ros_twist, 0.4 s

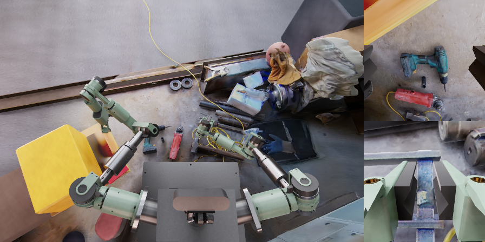R 581 -160 57, 61 -30 -73, -42 -91 2, 15. L 405 465 409, 0 3 -100, 100 2 0, 75. Camera 2 56 1491, 36 0 -93, 1 -100 1

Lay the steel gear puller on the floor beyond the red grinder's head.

right_twist: {linear: {x: 0.036, y: -0.015, z: 0.036}, angular: {x: 0.00, y: 0.00, z: 0.01}}
right_gripper: {position: 0.000}
left_twist: {linear: {x: 0.000, y: 0.000, z: 0.000}, angular: {x: 0.00, y: 0.00, z: 0.00}}
left_gripper: {position: 0.075}
